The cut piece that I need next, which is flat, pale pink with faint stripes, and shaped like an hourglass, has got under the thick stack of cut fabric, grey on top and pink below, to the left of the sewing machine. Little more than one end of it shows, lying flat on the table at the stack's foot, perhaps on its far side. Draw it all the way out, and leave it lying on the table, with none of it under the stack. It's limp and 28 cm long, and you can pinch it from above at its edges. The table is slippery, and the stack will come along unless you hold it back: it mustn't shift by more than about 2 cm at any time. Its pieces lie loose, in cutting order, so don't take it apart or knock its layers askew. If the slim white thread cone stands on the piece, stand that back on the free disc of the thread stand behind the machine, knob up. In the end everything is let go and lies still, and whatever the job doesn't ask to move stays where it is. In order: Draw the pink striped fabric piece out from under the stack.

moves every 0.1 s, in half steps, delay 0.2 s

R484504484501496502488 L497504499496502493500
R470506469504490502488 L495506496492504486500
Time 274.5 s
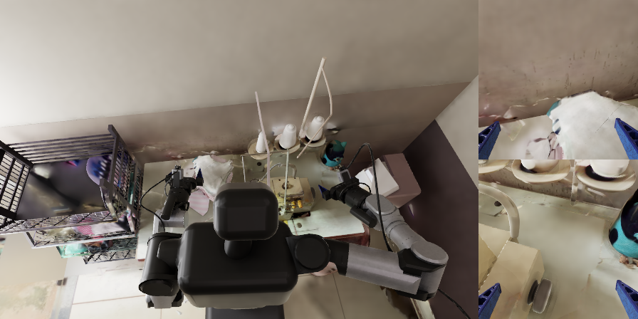C560 R591774384467558574590497542104e613690278 L432774402510527596600498490104e423769271

R447510445507484508471 L485510495483502480500
R434512427508480509477 L483514491478502474500e430484518
R432514417507480512465 L482510490476500475495e429482521
R439512415507480512476 L483516487473498479495
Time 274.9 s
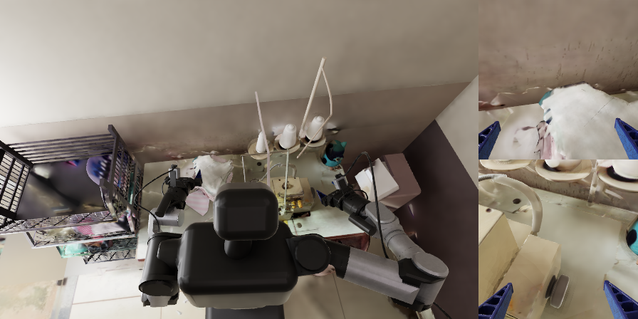C560 R582776373457554572585498552072e610695269 L432777400517535592597480489104e417768274

R445512411510484513465 L486516488472494480494
R451512408511486514476 L485516486470492481500
R439520420509484516468 L486516485469488483500
R428526433509484516479 L485518483469486486500
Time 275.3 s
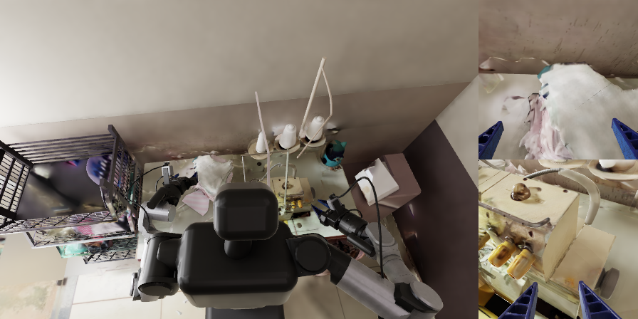C560 R570778355443544569578502563027e604704255 L430781397522551583593463498097e409766279

R416526448511482514485 L490518483469484491495
R409526456510480513500 L489520481468482493495
R405526465507480512500 L495520480470482497495
R404526466507478512500 L497522479470480497500
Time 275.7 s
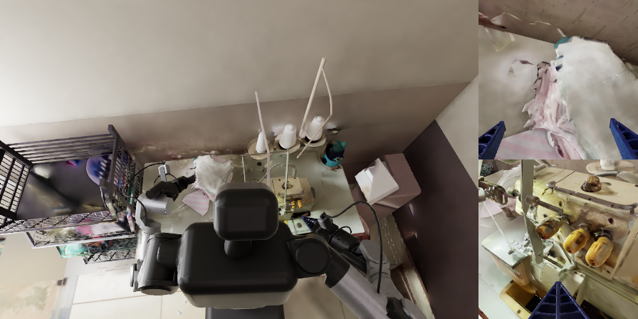C560 R553784343430533563568503573000e597713248 L427786392518568571589458519093e408766288

R400524468507478512500 L503524477469480499500
R402524472506478510500 L501526478470478501500
R399522474506478510500 L505526476470478501495e485486546
R400522476506478510500 L505528474470480504495e476480546
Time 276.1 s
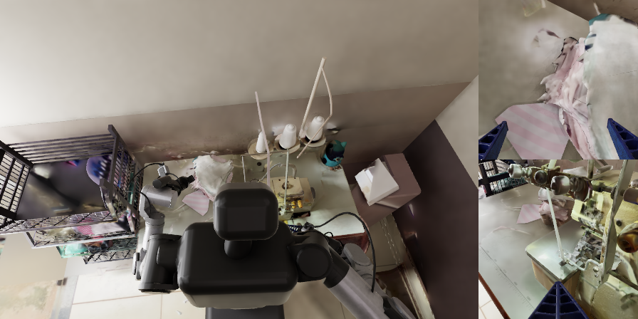C560 R533789336419525552555504583000e596723250 L426791387507583556583464543091e408765297

R398522477505478509500 L503528473469480507494
R399522478504478507500 L506528475470478504500
R398518484503478505500 L506530475470480504500
R396516489504480502500 L500532472469482507500e437432558
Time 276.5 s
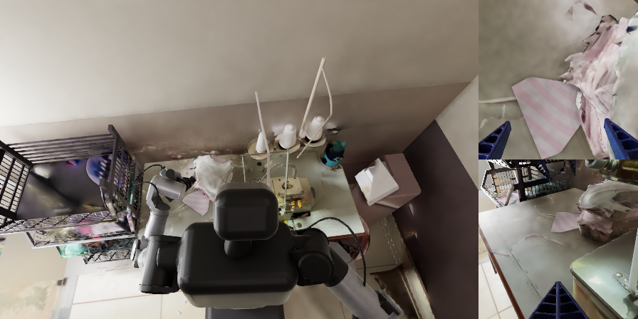C560 R512794331410518539540504591000e594734256 L427796382499593537574476563084e403760308

R395510499507482500500 L506534471467480503495e463446555
R394504509506484499500 L506536471468480500495
R398498528506490499500 L510534473472484496495
R400494538506496499500 L513532474477486493500
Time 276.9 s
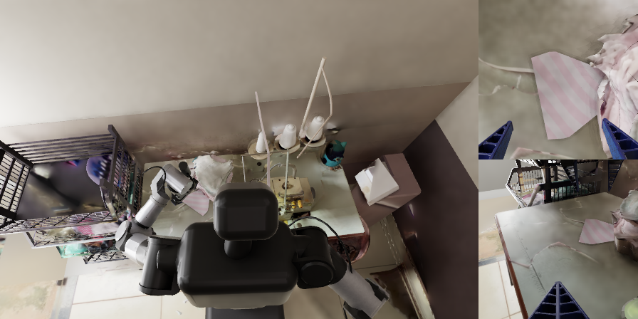C560 R491798331406518528529501596000e592745267 L429803376494599513563493577079e395751317

R404494550507502500500 L511528480483490491500e489484509
R407492555506504503500 L510522482488492491500e480478505
R412496559506508506500 L500512493496496498500
R415498561506510506500 L501506497
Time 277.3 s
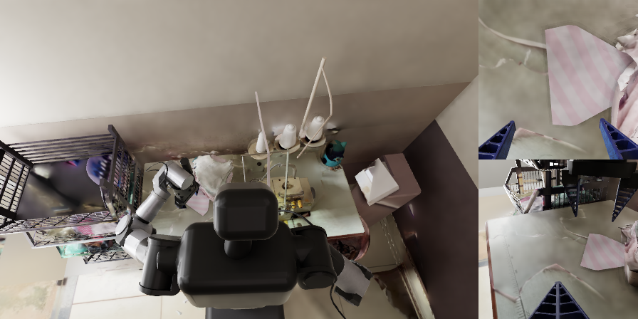C560 R474797339406518529529497596000e588755280 L431808372499600501557499582077e395749320

R419504564503514505500
R421506567505516504500 Le478468510
R425516570504522502500 Le472460512
R430524574502526499500 L496500500
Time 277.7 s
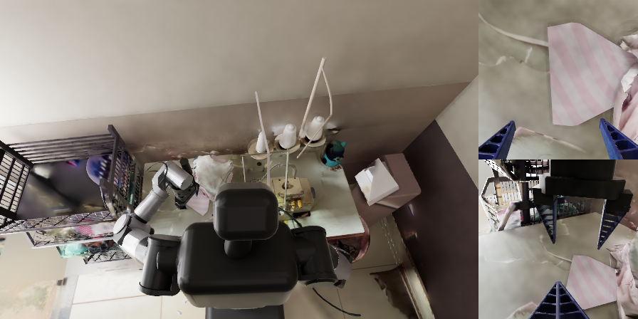C560 R455797355409512540540495592000e575764295 L432809371501600500556500583077e393747321

R457542565495530491500
R481556555491534484500 Le481466511
R508560530488530484500 Le476458514
R524550514488524484500 L496500498
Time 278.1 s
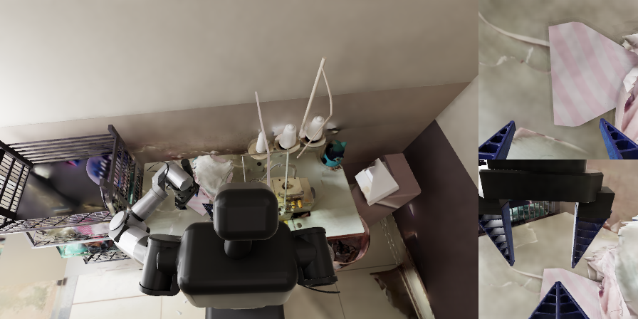C560 R446805370422518560560495580000e562768304 L432809371500600500557499582077e390743322

R531542505488516488500
R523528496490510492500
R514514496495506496500 Le487472510
R502504496 Le490476511
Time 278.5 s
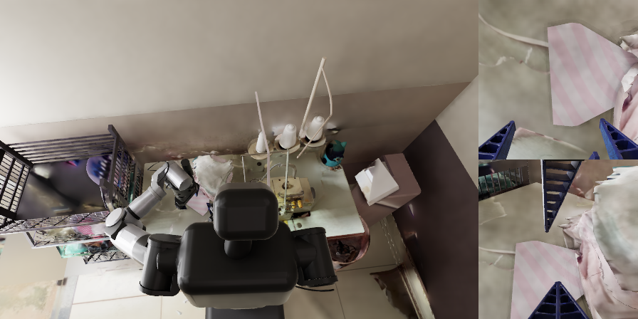C560 R450813372432528567569495572000e558769305 L431809371500600500557500582077e388740323

hold
hold
hold
hold
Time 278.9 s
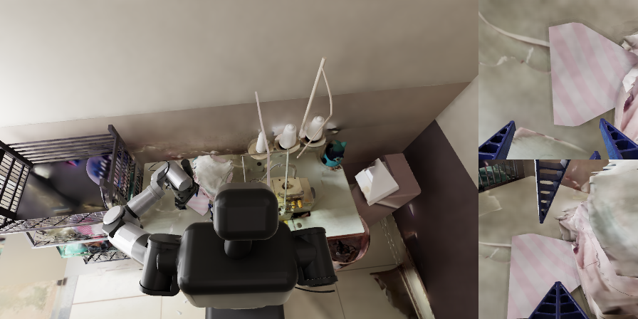C560 R451814371433530568570495571000e558769304 L431809371500600500557500582077e387737324

hold
hold
hold
hold
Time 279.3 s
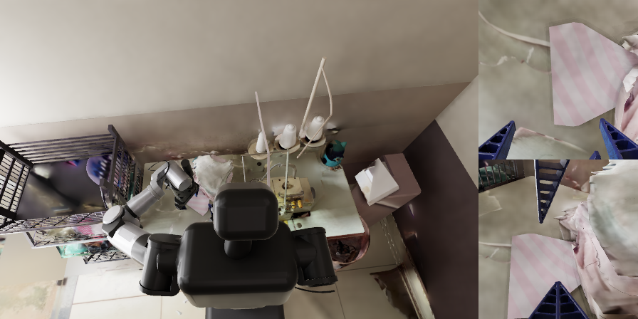C560 R451814371433530568570495571000e558769304 L431809371500600500557500582077e387737324

R495506508491506508500 L505510497498500497490
R488514514481512516500 L510522494494500494490
R486520520476516519500 L517538485492498491479
R488522523474516520500 L522548482491498489483
R491522524476516519500e474500511 L521550481490500487476e510516497
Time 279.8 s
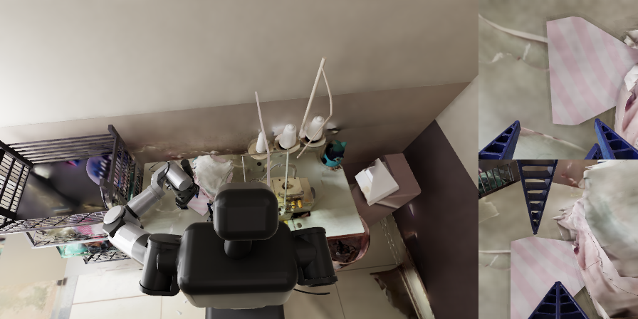C560 R449816373435531569575510566000e554770303 L434813370504600498556499583061e388738324

R492522526476516519500e475500512 L520548483490498487483e510516497
R491518524481514516500 L511542487490498492491
R493516523483514515500 L508538490492498491500
R496518521485512514500 L502528496494498494500
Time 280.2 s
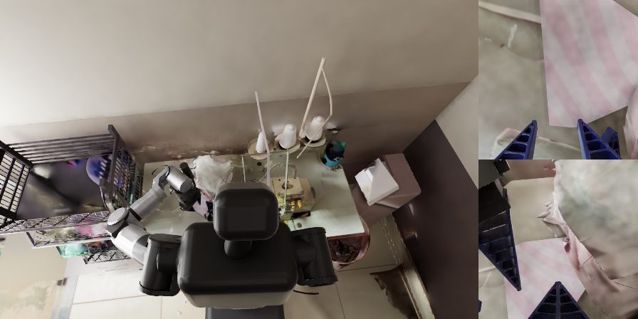C560 R447820378438534571579531553000e548770304 L438822367513599492556500583037e390742323

R498516520486510511500e489496520 L498522497495498496500
R500514516487510510500e495496526 L499514498
R498510517492508510500 L497512499498500497500
R499508510496504505500 L499508498499500498464
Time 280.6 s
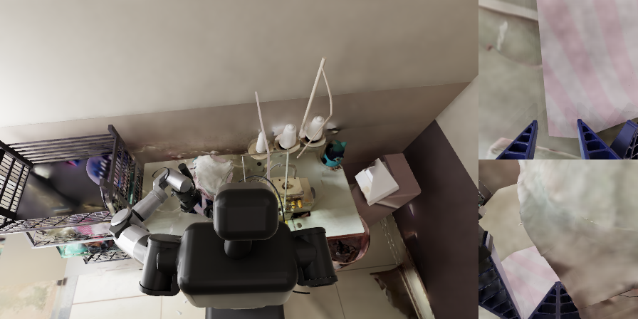C560 R446823382441536572579545542000e544770305 L438826367516598489556500583037e391744322

R499502505 L499504498498500501464
L499502498500500500478
L501502502500500500493
L501500502500500500493
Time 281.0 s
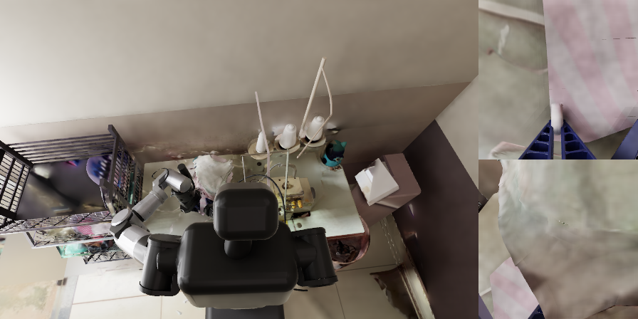C560 R446825383442536573579547540000e543770306 L438827366517598488556500583009e392744322

L501500502500500500493
hold
hold
hold
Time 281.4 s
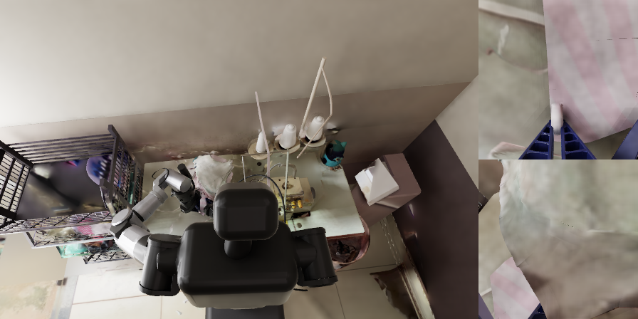C560 R446824383442536573579547540000e543770306 L438827366517598488556501583009e392744322

hold
hold
hold
hold
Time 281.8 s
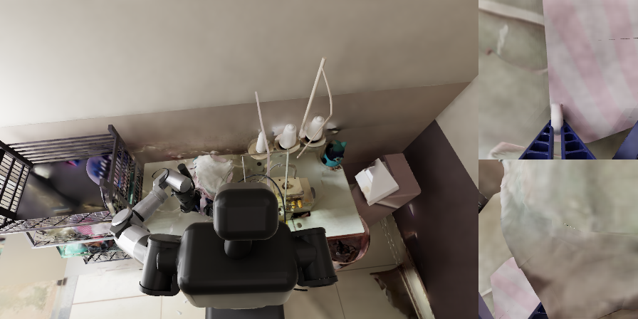C560 R446824383442536573579547540000e543770306 L438827366517598488556500583009e391744322

L496500493
L494498485
L492498479
L489498477
L489496477
L489496477
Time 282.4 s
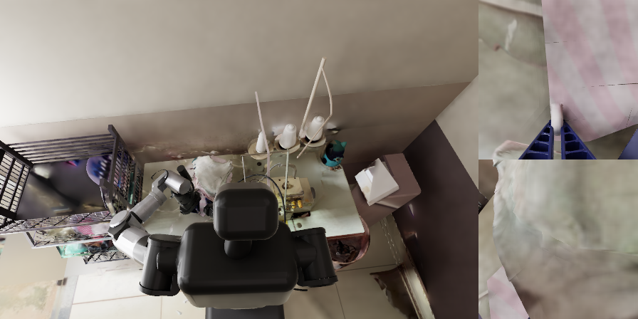C560 R446824383442536573579547540000e543770306 L438827364517598489556500583009e390744320

L491498484
L494500490
L497500495
L495498496
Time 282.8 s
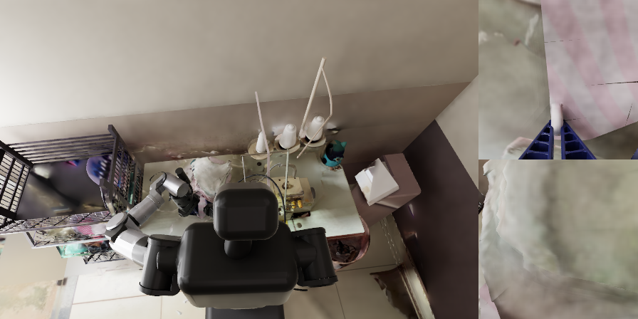C560 R446824383442536573579547540000e543770306 L437826361517598489556500583009e388743318

L495498496
L495498496
L497500495
L498500497
hold
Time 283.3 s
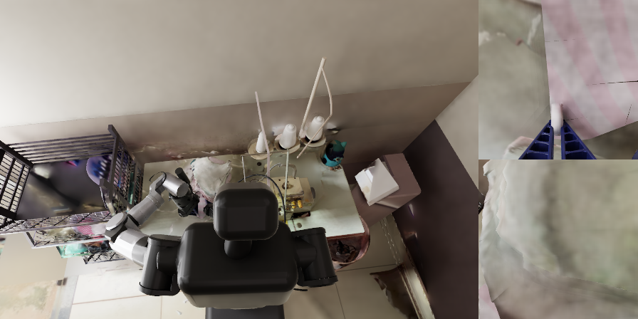C560 R446824383442536573579547540000e543770306 L436826361517598489556500583009e388743318

hold
hold
hold
hold
hold
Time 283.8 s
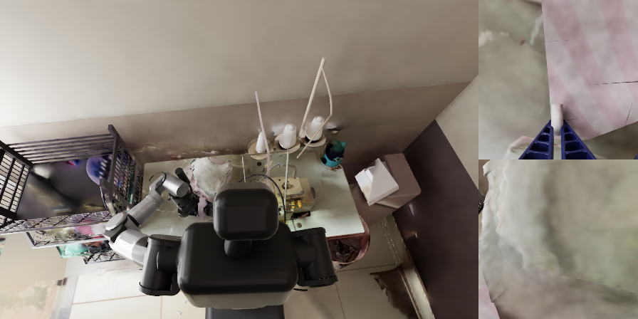C560 R446824383442536573579547540000e543770306 L436826361517598488556500583009e388743318

R502500503
R505500509499502498500
R507500512499504498500
R507500512
R508500514502504499500e504494523
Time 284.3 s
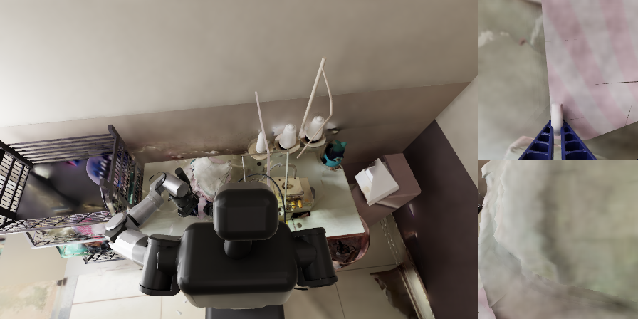C560 R446824384442537573579547539000e543770308 L436826361517598488556500583009e388743318

R508500514e505494527
R508502509
R505502504
R505502504
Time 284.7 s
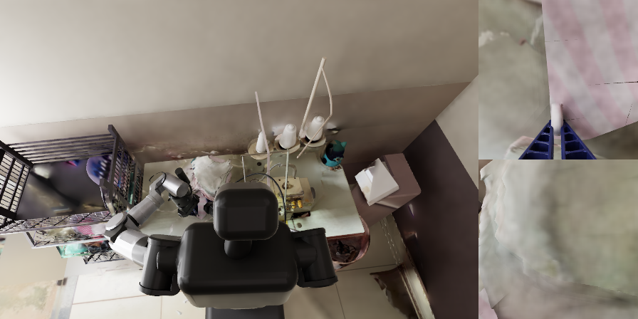C560 R447824386443537574580547538000e544769310 L436826361517598488556500583009e388743318

R505502504
R504502502
R504502502
R504502502
hold
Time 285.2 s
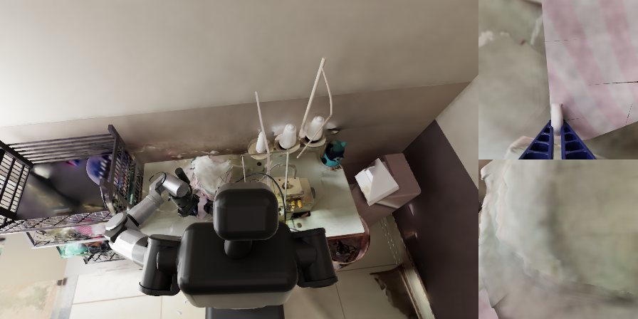C560 R447824386443536574580547538000e544769311 L436826361517598488556500583009e388743318

hold
hold
hold
hold
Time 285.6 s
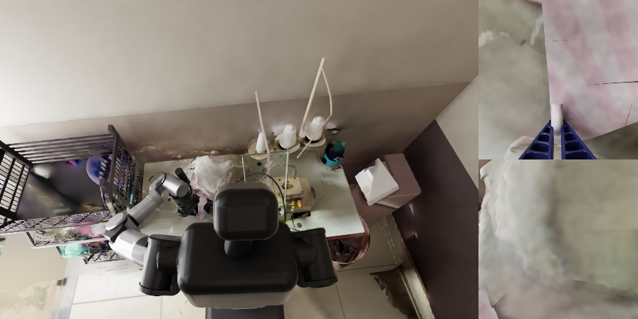C560 R447824386444537574580546538000e544769311 L436826361517598488556500583009e388743318

hold
hold
hold
hold
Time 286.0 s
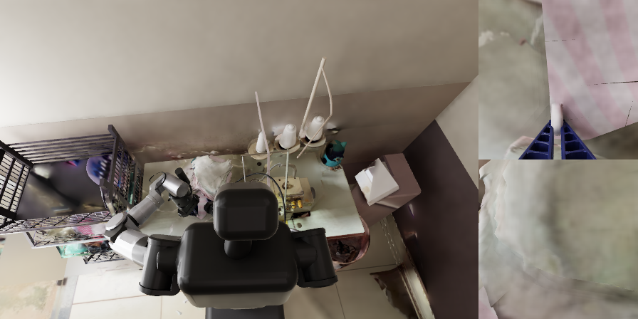C560 R447824386444537574580546538000e544769311 L436826361517598488556500583009e388743318

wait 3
L496498489
L491498477
L486500469
L487500466499498503493
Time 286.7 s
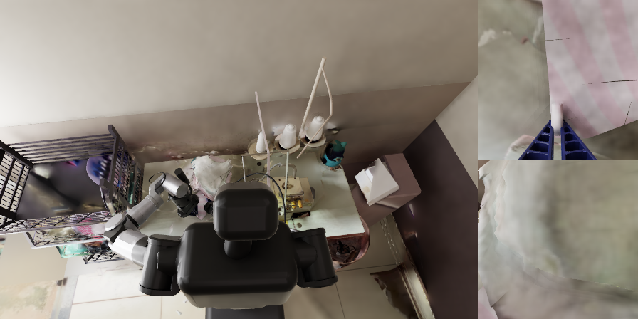C560 R447824386444537574580546538000e544769311 L435826359517598489556500583009e386743316

L493500476
L498500489
hold
hold
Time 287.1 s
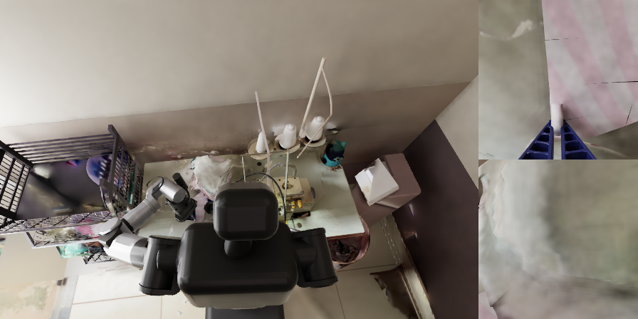C560 R447824386444537574580546538000e544769311 L434826355516598489555501584009e384742313

hold
hold
L491500480499502505493
L481500460499502510493
L465504444496506514493
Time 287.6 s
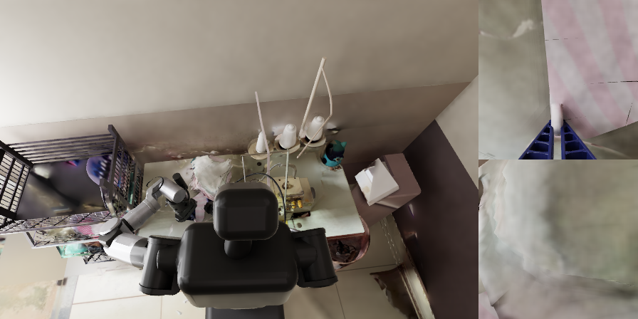C560 R447824386444537574580546538000e544769311 L434825355515598489555501584009e384741313

R505500504 L451508433493510516493
R515504510501506497500 L437512428490516518493
R525508518501508497500 L425514424487520522493
R529510522501508495500 L419516425487520522492
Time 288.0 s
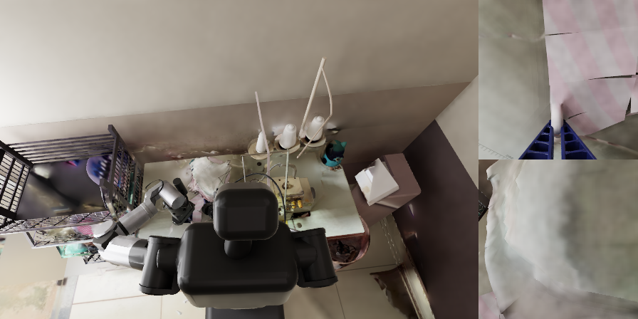C560 R443823383440536572578549540000e543769310 L428824350508599493560501580009e380738309

R533512525501508495500 L418514423487520522493
R509506504 L441502467501520513500
R497500495 L445502470501518513500
R498502497 L444502468501516513500e486482473
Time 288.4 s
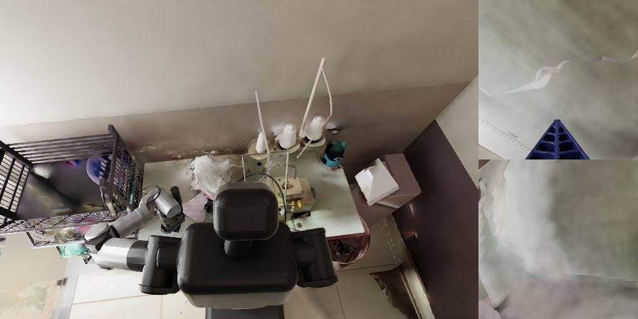C560 R447824387444536575580547537000e544769310 L412825338492599488570514570000e376733304

R498500497 L500500500500500500500
L500500500500500500500
L491500505
L491502496
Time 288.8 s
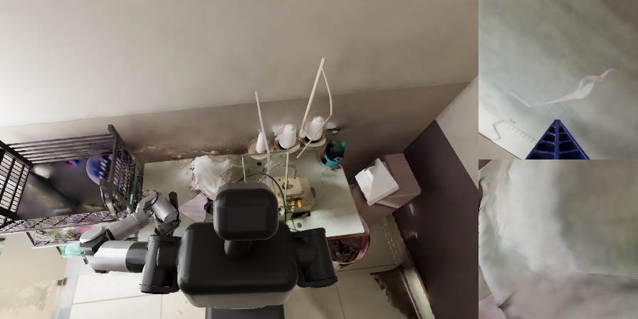C560 R447824387444536574580547537000e544769310 L407826335487598488572518567000e374731301

L503502498
L503502498
hold
hold
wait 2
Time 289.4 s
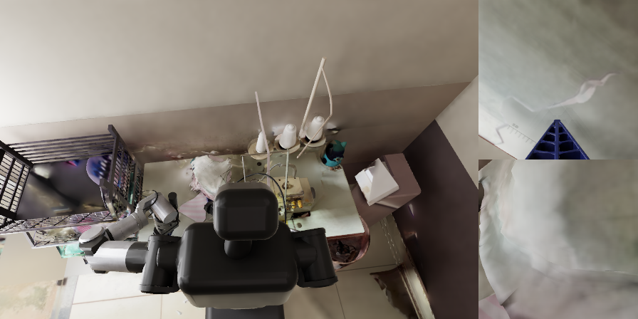C560 R447824386444536574580547537000e544769310 L406826335486598488573518566000e374731302

hold
L515486514501494497514
L531472526503490494514
L545472545507484491520
L553478550507482489511
L560488558506480487512
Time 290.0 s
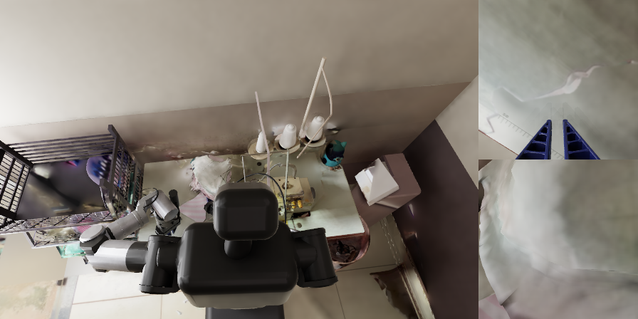C560 R447824386444536574580547537000e544769310 L412822338490599488569515571018e375732304

L562496561507476489507
L565498564509474488510
L564498562508476486507
L552504553507480489507
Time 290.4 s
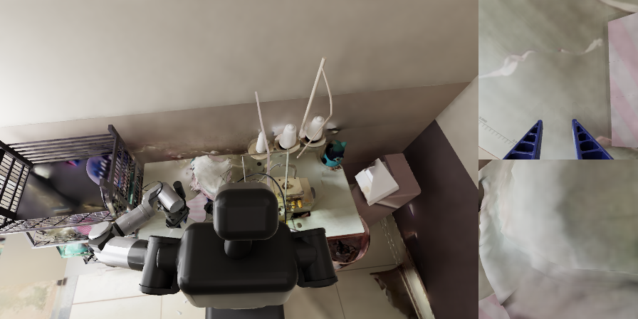C560 R447824386444536574580547537000e544769310 L425821349501600492558506582031e380738309

L541510541504484491500
L519520524502490496500
L504526511
L500522500
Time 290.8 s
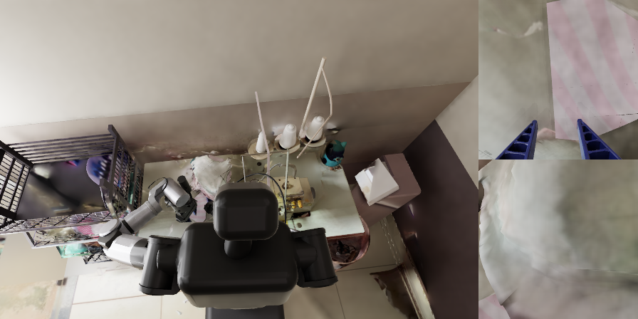C560 R447824386444536574580547537000e544769310 L434824357508600496549499587038e384742312

L500516496
L499510498
L499508498
L500504500499500498463
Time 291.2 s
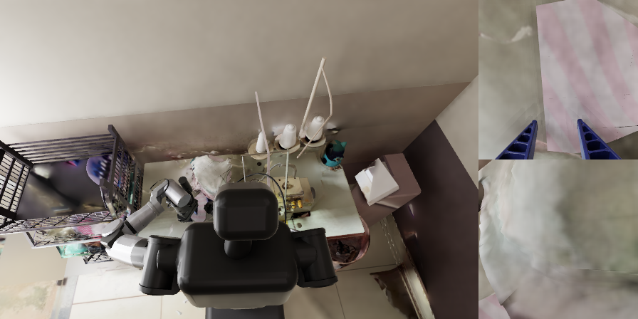C560 R447824386444536574580547537000e544769310 L434827357508600497548499588038e385744312

L499502498499500498463
L496502498498500501477
L499502503501500502493e505508497
L499502503500500500493
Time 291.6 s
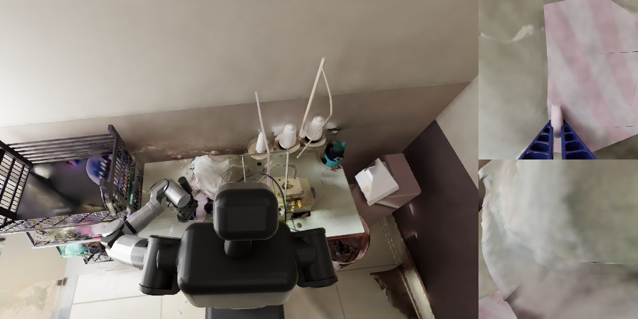C560 R447824386444536574580547537000e544769310 L434827357508600496549500587009e386744312

L499502503500498500493
hold
hold
hold
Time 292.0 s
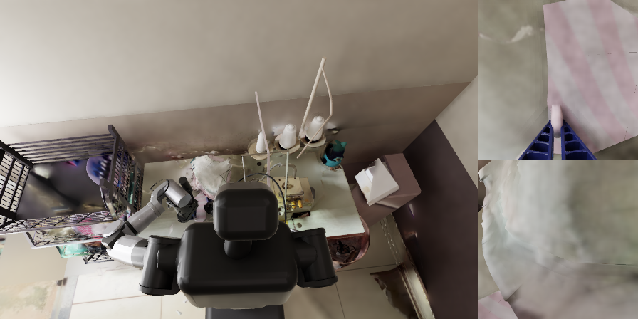C560 R447824386444536574580547537000e544769310 L434827357508600496549500587009e386745311

hold
L496500498
L493500492
L491500484
L488500479
L487500478
L487498478
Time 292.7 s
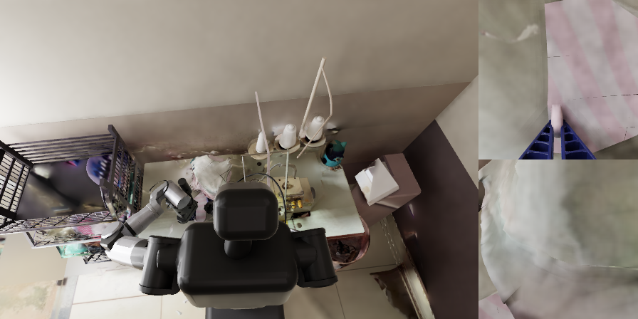C560 R447824386444536574580547537000e544769310 L433827356508600497549499587009e385744310

R502500503 L483498475
R504500507 L480500470497500502493
R507502508 L482502473
R511504510 L487504478
